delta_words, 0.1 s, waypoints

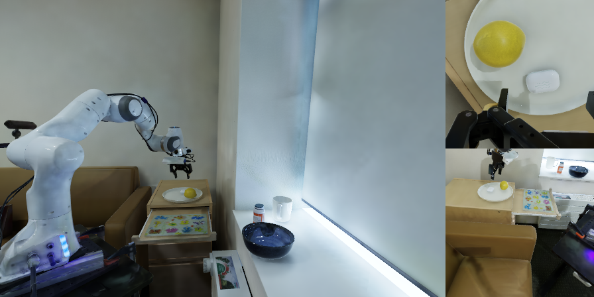R -266 380 1406, 8 98 20, -96 2 28, 86. Camera 506, 0 13 99, 100 0 0

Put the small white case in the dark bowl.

R left 1 down 57 away 48 tipaway 1 ccw 13 tipright 4 close 1
